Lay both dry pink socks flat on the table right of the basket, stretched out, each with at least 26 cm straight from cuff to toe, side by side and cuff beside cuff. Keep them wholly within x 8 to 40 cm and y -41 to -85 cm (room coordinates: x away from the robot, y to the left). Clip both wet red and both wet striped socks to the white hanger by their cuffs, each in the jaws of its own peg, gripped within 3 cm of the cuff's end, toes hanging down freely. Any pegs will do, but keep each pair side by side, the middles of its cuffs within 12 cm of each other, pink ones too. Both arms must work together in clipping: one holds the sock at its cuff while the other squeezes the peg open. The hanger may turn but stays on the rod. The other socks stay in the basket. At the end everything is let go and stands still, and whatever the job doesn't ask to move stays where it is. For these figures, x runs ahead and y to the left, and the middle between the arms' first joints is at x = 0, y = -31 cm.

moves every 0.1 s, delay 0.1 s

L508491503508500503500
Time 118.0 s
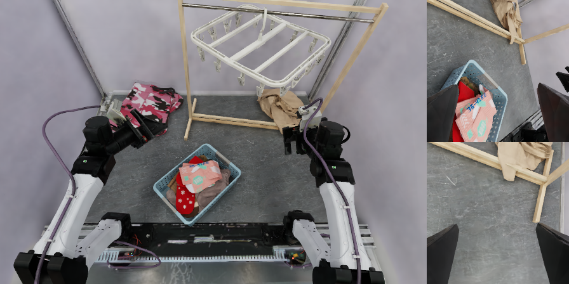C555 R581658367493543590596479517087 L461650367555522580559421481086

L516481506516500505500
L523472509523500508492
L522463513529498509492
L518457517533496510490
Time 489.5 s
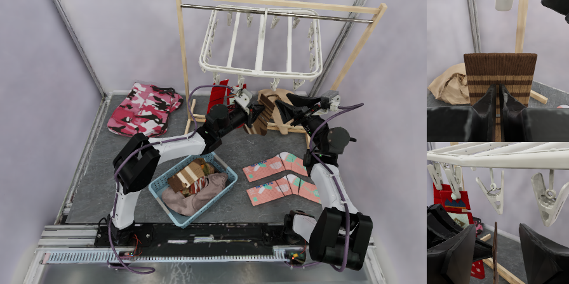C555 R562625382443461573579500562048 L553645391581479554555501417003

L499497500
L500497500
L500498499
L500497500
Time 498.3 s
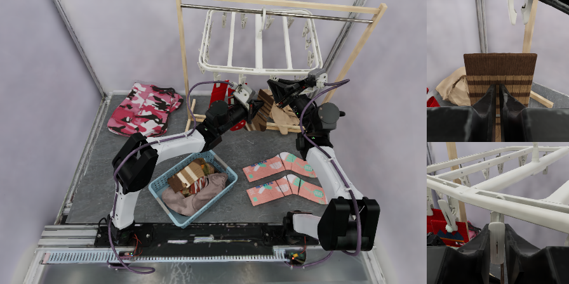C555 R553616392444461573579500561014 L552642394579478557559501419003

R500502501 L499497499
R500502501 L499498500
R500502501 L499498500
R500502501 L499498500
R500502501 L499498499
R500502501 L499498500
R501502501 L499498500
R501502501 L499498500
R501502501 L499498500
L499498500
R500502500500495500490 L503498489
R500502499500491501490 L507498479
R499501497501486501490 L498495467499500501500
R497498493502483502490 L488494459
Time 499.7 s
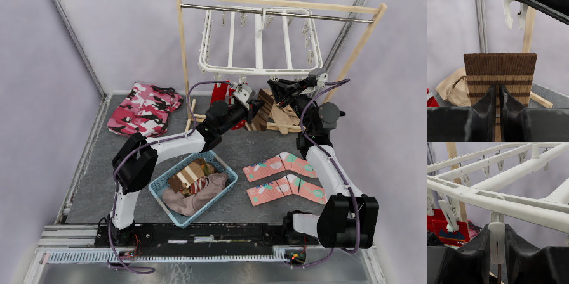C555 R554618394443462573578503563014 L552641391579478557558500419003

R493494489504485501490 L486496467499500503500
R491490486505484501490 L477494474499498503500
R491488485506484500490 L473499478497498505500
R494489486506486500490 L474514480495498508500
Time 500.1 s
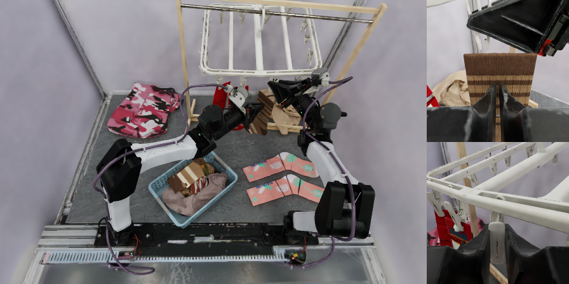C555 R553618394436460565570505572014 L546632381580475555557500418003

R495490488505485500490 L472514478495498509500
R495490487505485500490 L470511477495498508500
R494490487505485499490 L474517480494498509500
R495491488504489499514 L471516481494498509500
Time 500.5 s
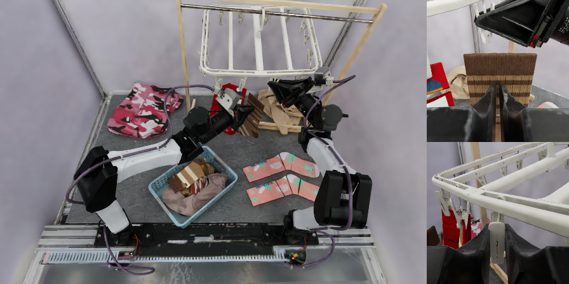C555 R553618393430457557562505579014 L536628373580477556557499418003

R495491488504492499513 L469516481494498510500
R496491489503495498512 L473523485493498511500
R503496487503496498500 L468524490493497511500
R510502486502497498500 L464525495493496511500
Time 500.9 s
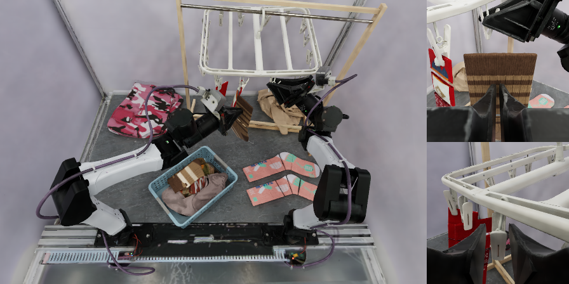C555 R553617392428456553558503582026 L526623367580478556557499418003

R512504486502498498500 L468531499492496511500
R511510484500503498500 L465531502492497511500
R508517482498508498500 L465530503492497511500
R507517483497509499500 L469533505492498511500
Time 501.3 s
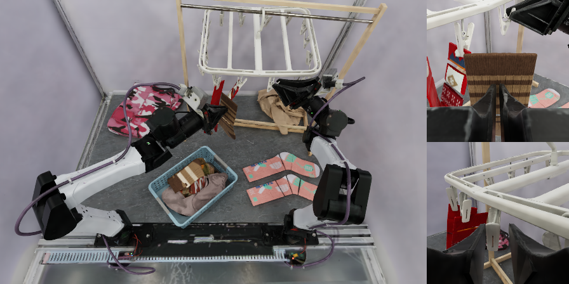C555 R557618388428456554559502580026 L513622367577482560562500421003

R506511485498515498500 L467533505491498511500
R508511492498519499500 L467532504491498510500
R508516499495520500500 L472534505491499510500
R507520501494523500507 L484533503491500509500
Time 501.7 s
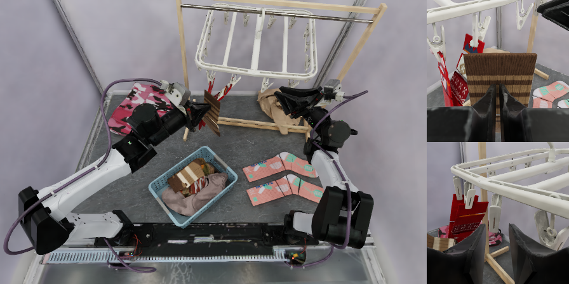C555 R558618381435455561570497572026 L500621369574485565566501425003

R505523503493526500507 L498533502492502508500
R505527504491529499508 L506535502492502507500
R506526505492532497500 L506534503492502507500
R507526508491534495505 L506532504493501506500
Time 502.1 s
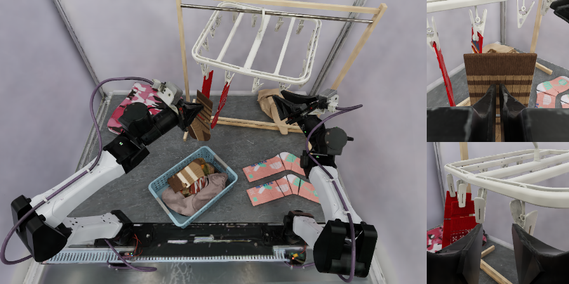C555 R557617378449454573583498556034 L498622369575487564565501424003

R508530512490535494500 L505531504493501506500
R508532515489536492500 L505528505494500505500
R508531515490537491500 L504520504495500504500
R508527514491537489500 L502510502498500502500
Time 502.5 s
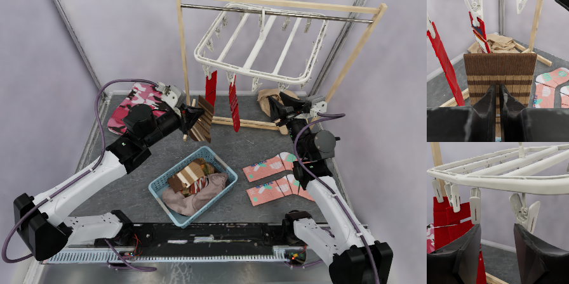C555 R554620378468459585594497534037 L500630369576494564565500424003

R508520511493537488500
R509513509495537488507 L500496499
R508506507496537488507 L500495499
R508494503500536490507 L500495499
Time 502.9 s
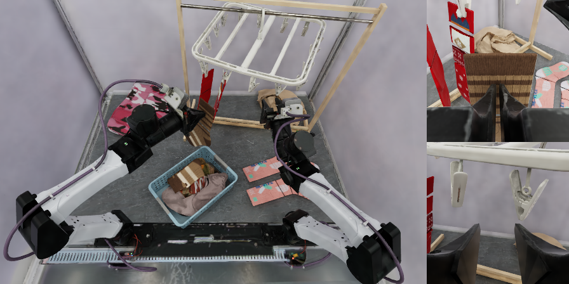C555 R551627381487468594599489509041 L500631370576496565565499424003

R508486499502535491500 L500495499
R510481496504533493500 L499495499
R509481494504530494500 L499495500
R509484493504525496500 L499495499
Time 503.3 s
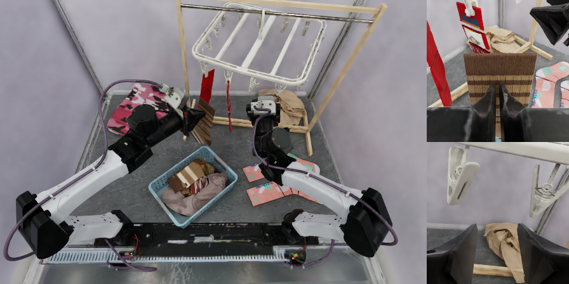C555 R549629384512470595595476481045 L500631370576496565565499424003

R507485492503523496505 L500496499
R504485492503522496505 L500496499
R502485493503519496500 L500497500
R502489493502513497500
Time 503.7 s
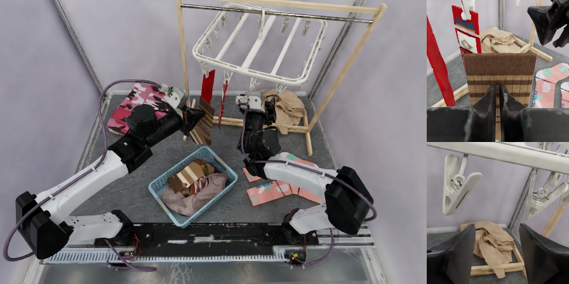C555 R549627385533468589585470457049 L500630370576495564565500424003

R505490491502507498500
R505489491502503500500
R501489493
R498490495
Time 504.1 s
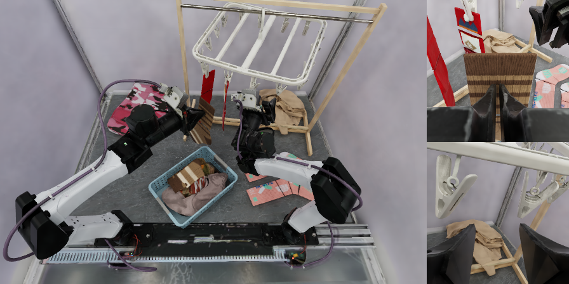C555 R551626383540468586582470451049 L500630370576494564565500424003

R496491496502498498500
R496492497502498498500
R497494498502498499500
R498494499
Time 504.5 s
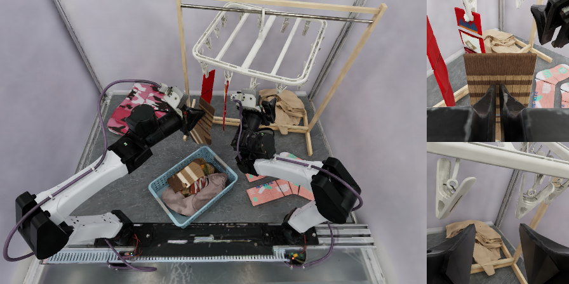C555 R550625383539467586582469451049 L500630370576494564565500424003

R499495500
R499495500
R499497500
R498499501
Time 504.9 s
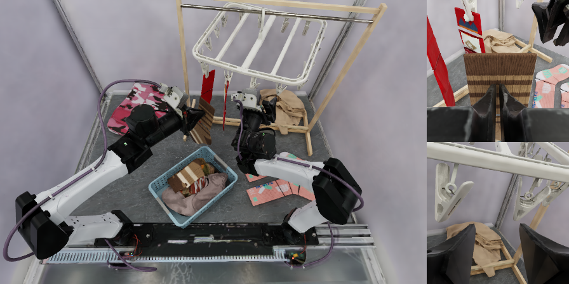C555 R550624382539466586582471451049 L500630370576494564565500424003

R498501502
R499502501
R499502501
R499502501
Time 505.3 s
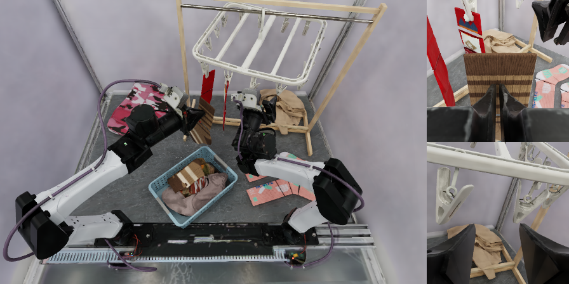C555 R550624382538465586582470452049 L500630370576494564565500424003

R499502501
R499502501
R500502501
R500502501
hold
R505500496501497504500
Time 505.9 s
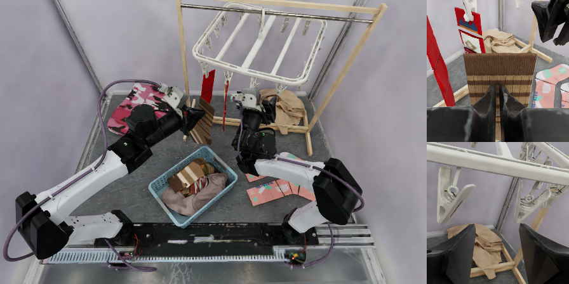C555 R550624382538466586582470452049 L500630370576494564565500424003

R510499490503493509500
R514498486505491513500
R515500485505490513500
R510504490504491511500
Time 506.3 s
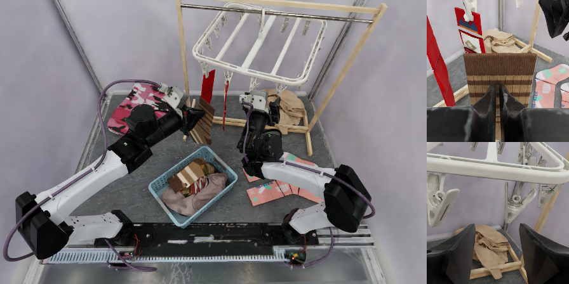C555 R554620378536465586588483456049 L500630370576494564565500424003

R502510497501494505500
R499513500499495503500
R500513500499495502500
R503512498500495503500
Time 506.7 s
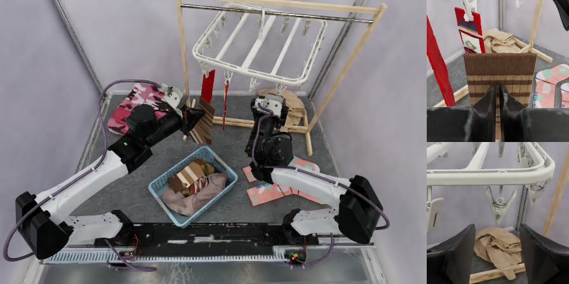C555 R555620376534465587592491461049 L500630370576494564565500424003

R506509495501495505500
R506508496501496505500
R503510499500497502500
R501512501
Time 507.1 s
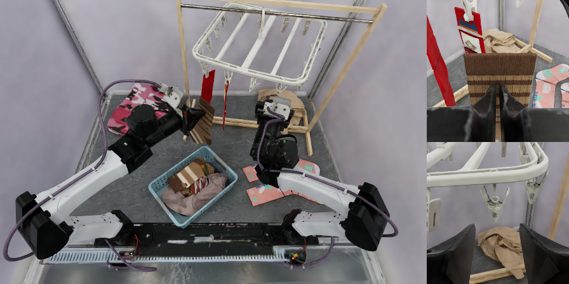C555 R556619374532464588594500466049 L500630370576494564565500424003

R499513503498500498500
R499513503497500497500
R500512503498501497500
R501512503498501497500
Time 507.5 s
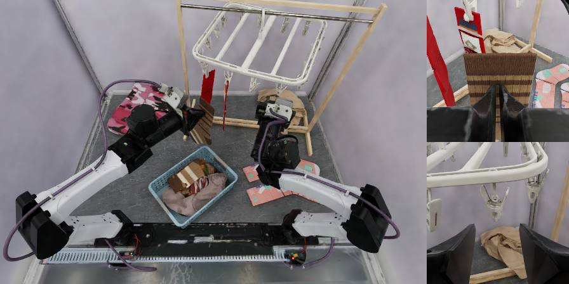C555 R556620374531464588594500467049 L500630370576494564565500424003

R501509502498501497500
R501505501
R501502501
hold
